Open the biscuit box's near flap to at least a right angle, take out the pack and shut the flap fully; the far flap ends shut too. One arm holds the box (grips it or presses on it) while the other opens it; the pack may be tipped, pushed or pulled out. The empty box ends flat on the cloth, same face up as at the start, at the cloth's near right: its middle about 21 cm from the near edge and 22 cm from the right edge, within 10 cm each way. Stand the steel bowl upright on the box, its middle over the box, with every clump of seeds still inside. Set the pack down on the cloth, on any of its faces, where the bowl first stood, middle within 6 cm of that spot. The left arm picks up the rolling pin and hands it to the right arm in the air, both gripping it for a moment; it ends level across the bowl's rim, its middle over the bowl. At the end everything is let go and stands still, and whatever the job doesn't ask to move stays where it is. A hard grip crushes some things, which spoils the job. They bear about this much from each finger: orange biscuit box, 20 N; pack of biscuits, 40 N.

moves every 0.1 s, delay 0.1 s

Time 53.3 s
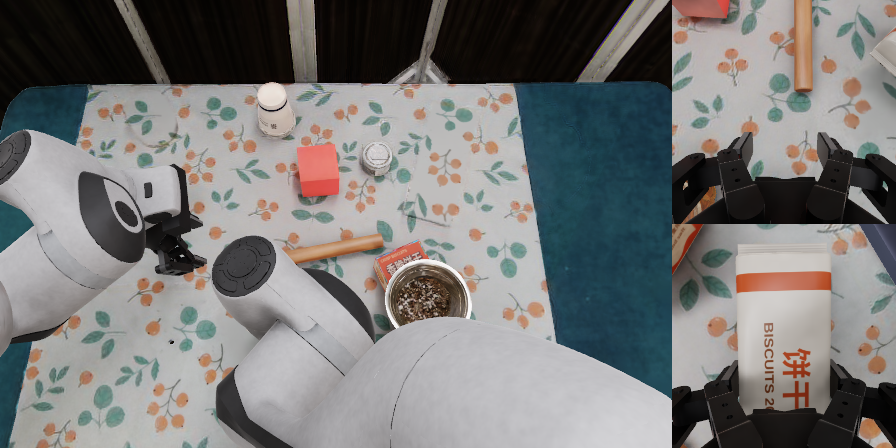C569 R491697270515598488446498416067e542551221 L445687311532594505520499402058e436549222

R494507503503500500490 L500496494
R496504503504500500490 L500496494
R497503502504501500490 L500496494
R498503502504501500490 L500496494
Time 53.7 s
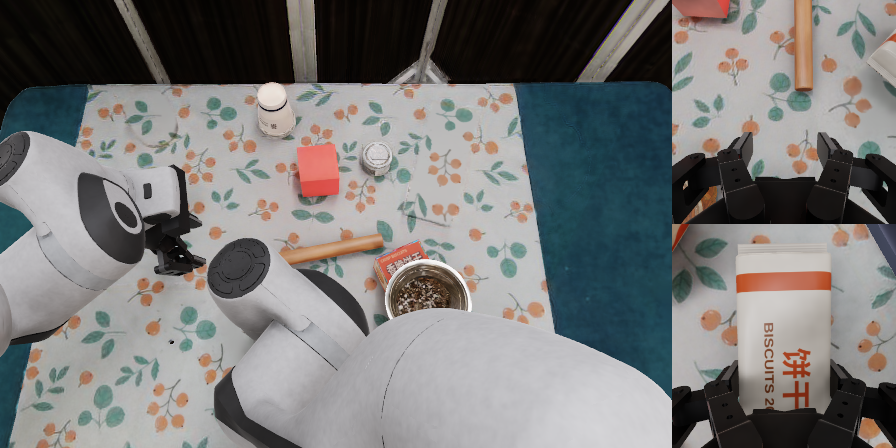C569 R489698270515598488447498415067e541552223 L445686310532594506520500402058e435548222

R498503501503501500490 L500497496
R498503500 L500498497
R499503499
R500503499
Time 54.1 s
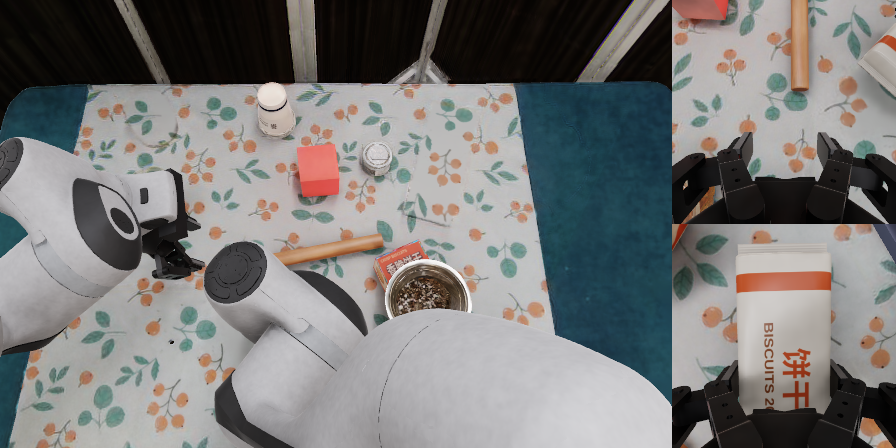C569 R489698271515598490446500416067e541552223 L445685309533594507520500402058e435548220

R501502499
R502501499 L501501502
R502500499 L500501502
L500501502
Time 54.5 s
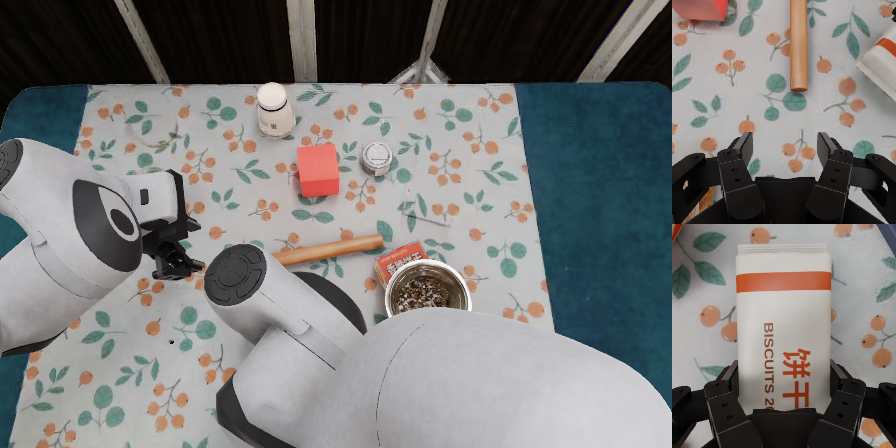C569 R489699271515598491446500416067e541553224 L445685309533594507520501402058e435548219

L500501502
L500501502
L500501502
L500501502
L500501502
L500501502
L500501502
L500501502
L500501502
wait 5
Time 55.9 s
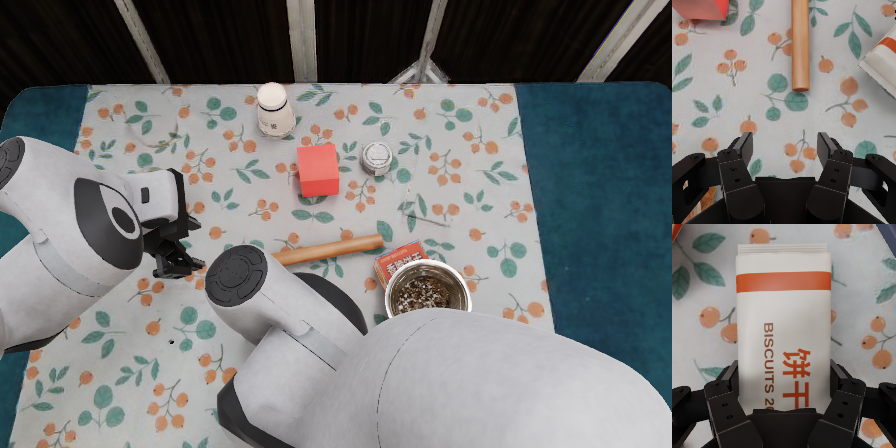C569 R489699271515598491446500416067e541553224 L445686309532594507520501402058e435548220

hold
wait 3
R498508502
R496517503
R495523504
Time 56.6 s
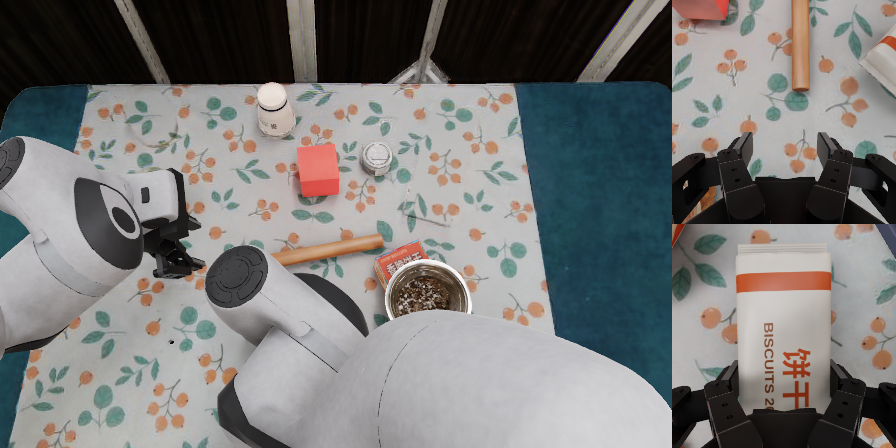C569 R489699271515598491446501416067e541552223 L445686309532594507520501402058e435548220

R494528504
R493527503
R492523503
R492519504
